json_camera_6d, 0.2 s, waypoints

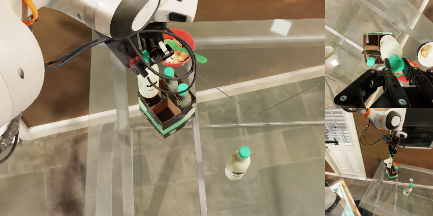R -29 -111 903, -1 43 90, -61 -72 34, 25. Camera 1076, 0 -42 -91
{"arm": {"position": [-0.029, -0.111, 0.903], "rotation": [-0.793, 0.549, -0.266, -0.610, -0.717, 0.337], "gripper": 0.025}}

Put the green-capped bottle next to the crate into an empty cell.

{"arm": {"position": [-0.022, -0.113, 0.911], "rotation": [-0.790, 0.555, -0.261, -0.614, -0.715, 0.336], "gripper": 0.000}}
